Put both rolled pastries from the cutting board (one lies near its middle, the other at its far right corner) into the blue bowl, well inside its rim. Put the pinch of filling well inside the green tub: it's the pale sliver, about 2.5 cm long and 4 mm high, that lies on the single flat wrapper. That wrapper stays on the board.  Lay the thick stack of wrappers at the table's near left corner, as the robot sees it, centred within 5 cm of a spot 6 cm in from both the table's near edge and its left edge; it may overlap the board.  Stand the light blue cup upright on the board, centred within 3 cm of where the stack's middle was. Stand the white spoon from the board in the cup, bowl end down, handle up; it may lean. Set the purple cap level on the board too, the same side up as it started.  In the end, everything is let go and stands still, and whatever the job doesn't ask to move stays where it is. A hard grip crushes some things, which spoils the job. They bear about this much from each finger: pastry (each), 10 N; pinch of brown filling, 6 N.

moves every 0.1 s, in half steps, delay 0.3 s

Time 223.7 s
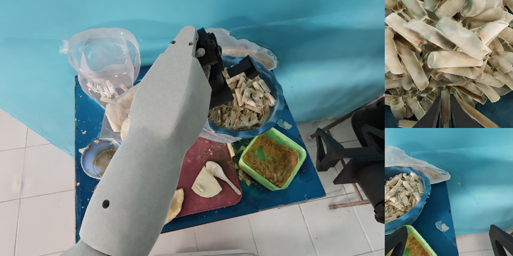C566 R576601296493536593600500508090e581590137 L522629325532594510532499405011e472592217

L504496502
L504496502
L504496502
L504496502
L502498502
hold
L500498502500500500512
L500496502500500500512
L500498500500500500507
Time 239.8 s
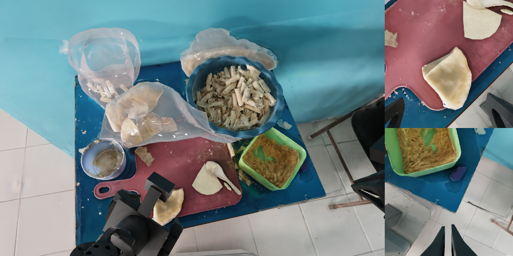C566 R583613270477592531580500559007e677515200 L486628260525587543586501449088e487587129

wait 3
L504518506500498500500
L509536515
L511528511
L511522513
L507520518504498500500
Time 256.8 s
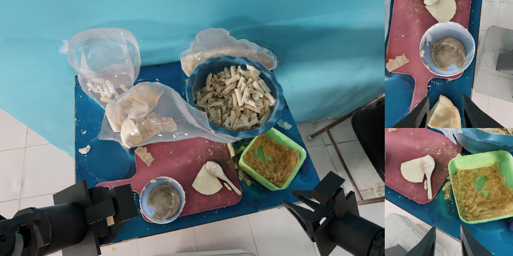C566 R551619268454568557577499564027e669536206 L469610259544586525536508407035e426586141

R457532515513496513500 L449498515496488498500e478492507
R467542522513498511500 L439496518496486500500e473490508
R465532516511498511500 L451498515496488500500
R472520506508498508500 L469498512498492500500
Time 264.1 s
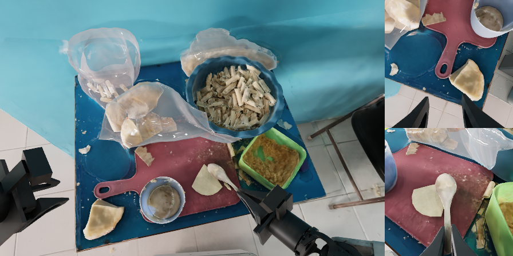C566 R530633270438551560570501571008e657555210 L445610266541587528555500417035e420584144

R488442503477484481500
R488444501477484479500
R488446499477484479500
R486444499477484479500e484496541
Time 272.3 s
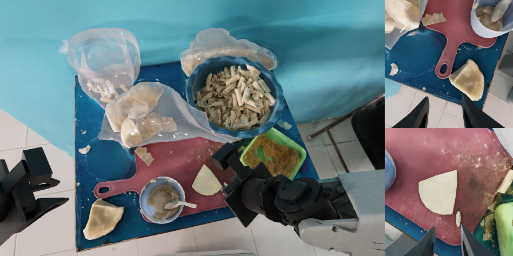C566 R523628276466588533573503568028e644552238 L445610266541587528555500417035e420584144

R514512505508504500500e508516468
R514512505508504500500e508518464
R510514497
R509518483
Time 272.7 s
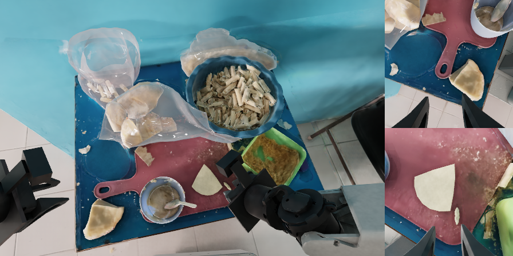C566 R525632273467587535574501568028e646555233 L445610266541587528555500417035e420584144

R502506494
hold
hold
hold
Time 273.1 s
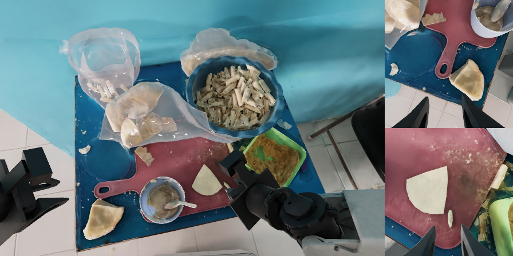C566 R527634273467587538575499567028e646557230 L445610266541587528555500417035e420584144

R500506502
R500510504
R498512506
R496512506
R496512506e495514490
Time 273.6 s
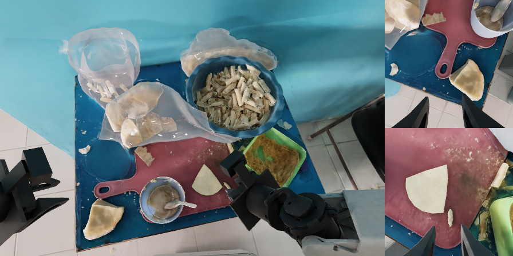C566 R527635273468587537575499566028e646557230 L445610266541587528555500417035e420584144

R494508504e495514490
R494514498
R494518496
R494514502
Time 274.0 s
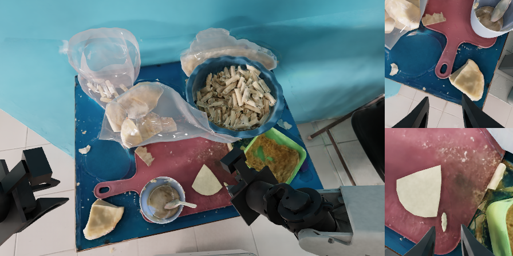C566 R527636276468586539575499566028e645558229 L445610266541587528555500417035e420584144

R494512502
R494512502
R494512502
R494510500
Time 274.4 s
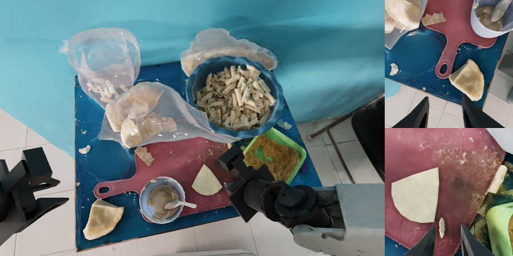C566 R527639277468587538575499566028e644559229 L445610266541587528555500417035e420584144

R494512498
R496510498
R496510496
R496508496e499510488
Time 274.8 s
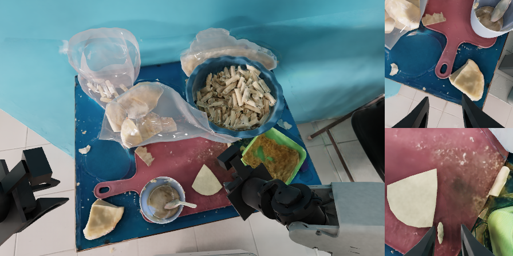C566 R527641278468587538575499566028e644560229 L445610266541587528555500417035e420584144

R496508496e499510488
R497512488
R498508494
R500506496
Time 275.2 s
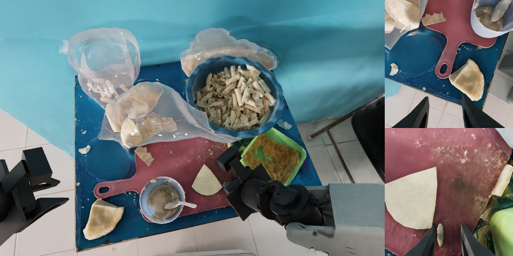C566 R527643277468587538575499566028e643561229 L445610266541587528555500417035e420584144

R500500500
R500500500
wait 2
R498500498500500500481
R496500498500500500481
R496500498500500500491
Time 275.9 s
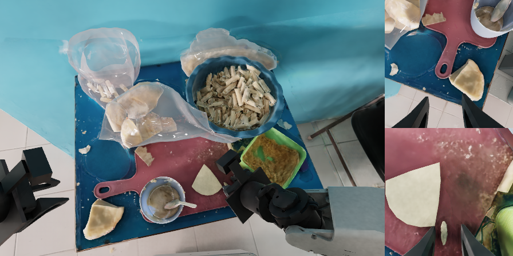C566 R526643276468587537575499566028e643562228 L445610266541587528555500417035e420584144

R496500496
R496500496
R496500498
R500480494
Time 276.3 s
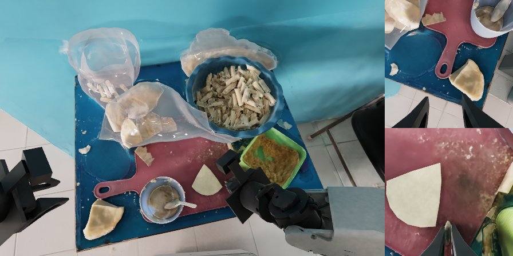C566 R526643276468587537575499566008e643562228 L445610266541587528555500417035e420584144

R503460490
R507446484
R515444491
R514470497e517492485
R508488500e507500488
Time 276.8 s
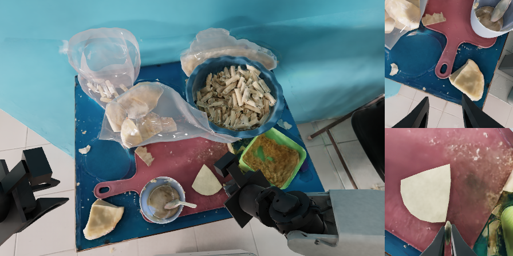C566 R525638273466587536574501567008e644561227 L445610266541587528555500417035e420584144

R504502500
R503506490
R500504494
hold
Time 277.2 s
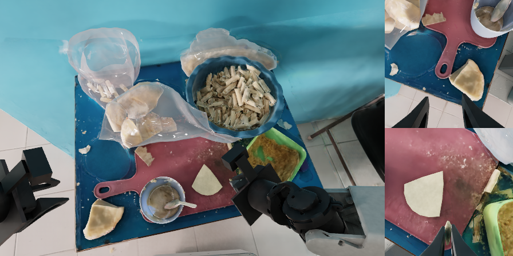C566 R527632275467586538575500566008e647559226 L445610266541587528555500417035e420584144

hold
R510484507498500498500
R517468513494500496500
R529450526490500493500
R541434551492502492500
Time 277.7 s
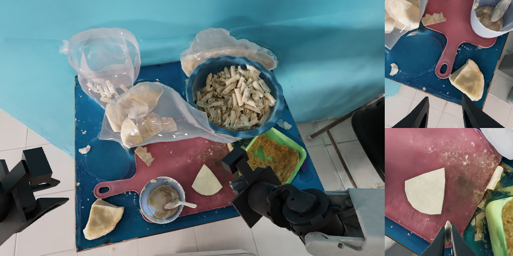C566 R527633273468587536575500567008e647558226 L445610266541587528555500417035e420584144

R552446563495504490500
R557468559495502490500
R551482549492502492500e518450529
R551508547494502494500e516454527
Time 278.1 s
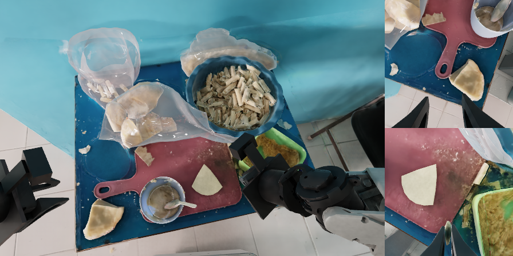C566 R534623279472591529575501566008e650553229 L445610266541587528555500417035e420584144

R549526547
R549524557502502496500
R536532542
R519538521e497488516
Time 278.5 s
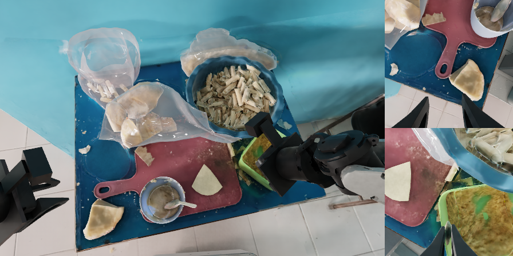C566 R543625287476594524574502567008e652547232 L445610266541587528555500417035e420584144

R509538511e495488518
R507528510
R499506524
R497508514
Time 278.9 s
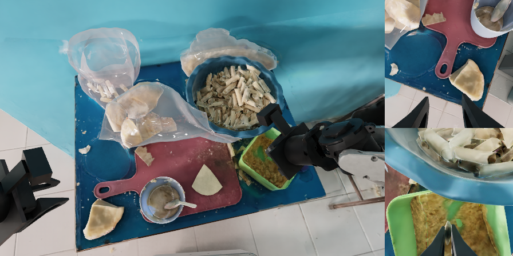C566 R551635290480595524575500566008e653544234 L445610266541587528555500417035e420584144

R498512506
R498514506
R498512504
R498514504
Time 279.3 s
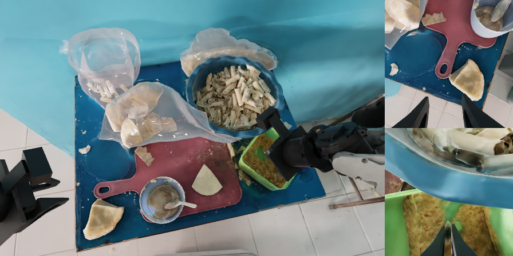C566 R551636294479594526576499565008e652544235 L445610266541587528555500417035e420584144

R496516500
R496512500
R494504498
R496500500
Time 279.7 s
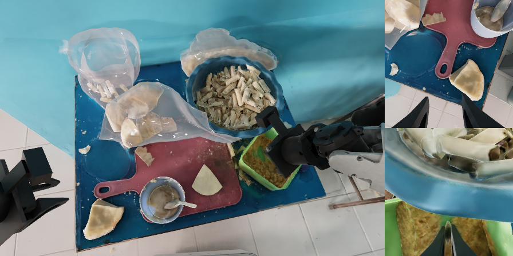C566 R551638295479594527576499565008e652545235 L445610266541587528555500417035e420584144

hold
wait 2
R498498502500500500511
R498498500500500500511
R498498500500500500507
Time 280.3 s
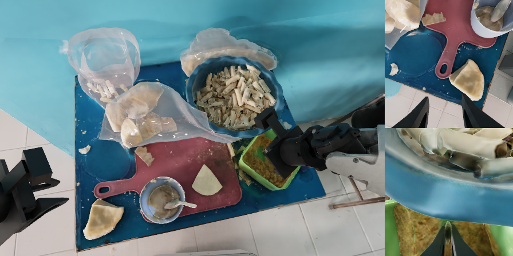C566 R550639295478594526576499565008e651545235 L445610266541587528555500417035e420584144

hold
hold
hold
Le476486497
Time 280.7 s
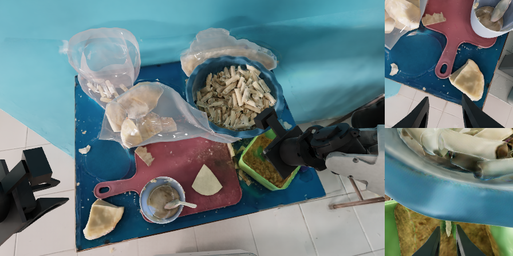C566 R550639295478594526576499565018e651545235 L445610266541587528555500417036e418583144

Le450470497
L496502498e434458496
L496504496e432454498
L502504498e432452500
Le426446502
Le422440505
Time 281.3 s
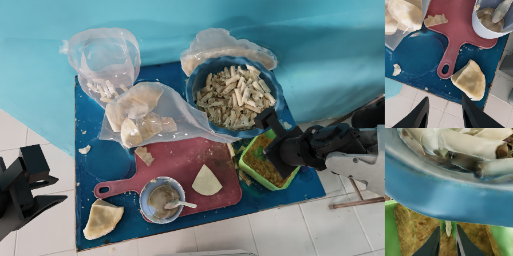C566 R550639295478594526576499565018e651545235 L445609266541586528555501416036e410578145

L496502498e421436507
L498502496e423434511
Le425430514
Le427428518
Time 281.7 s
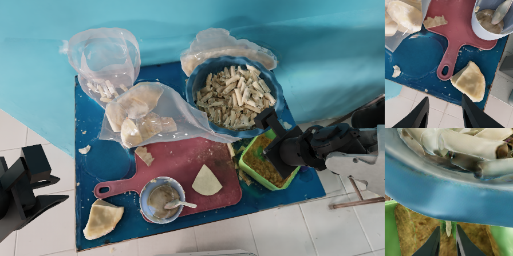C566 R550639295478594526576499565018e651545235 L445609266542586528555501416036e400571146

Le429426522
Le430424524
Le434424526
Le436422530
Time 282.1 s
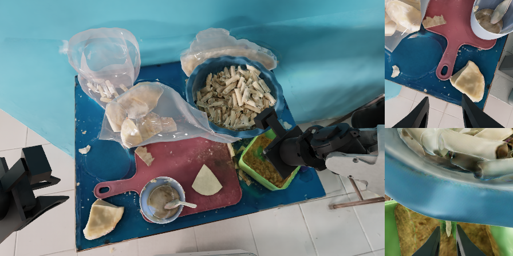C566 R550639295478594526576499565018e651545235 L445609266542586528555501416036e389561148

Le440422532
Le442420537
Le446420539
Le447418541
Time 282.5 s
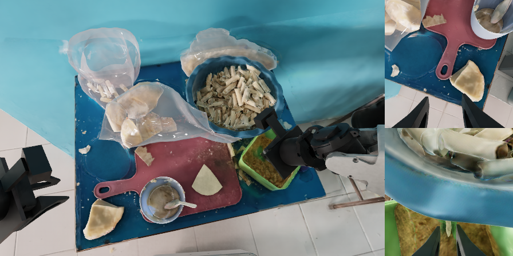C566 R550639295478594526576499565018e651545235 L445609266542587528555500416036e379550152

Le451418543
Le455418547
Le466430540
L496498504
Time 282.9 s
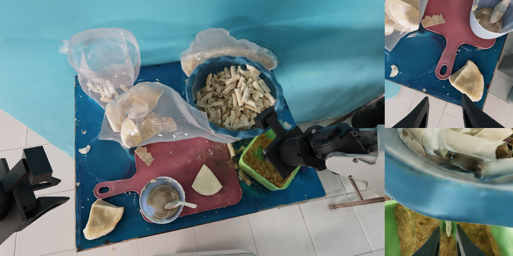C566 R550639295478594526576499565018e651545235 L445610265542587527554500416036e372539158

L498498504
hold
L500504496
hold
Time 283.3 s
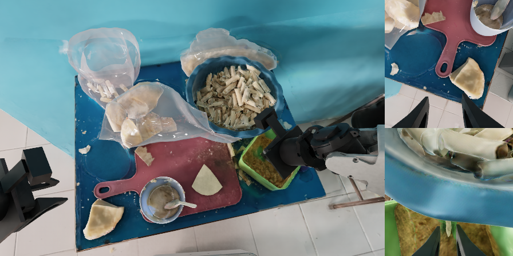C566 R550639295478594526576499565018e651545235 L445609266541587527554501416036e368531162

hold
hold
hold
hold
